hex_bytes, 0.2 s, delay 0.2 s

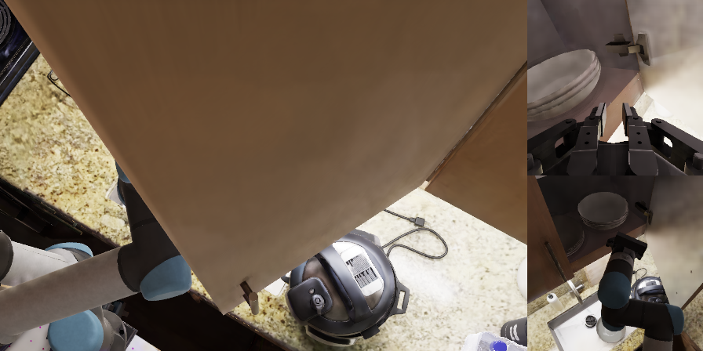R 77 958 360, 91 36 22, 12 29 -95, 20. Camera 1825, 0 95 30, 100 0 0

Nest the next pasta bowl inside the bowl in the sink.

86C7F57D280B82A773C24
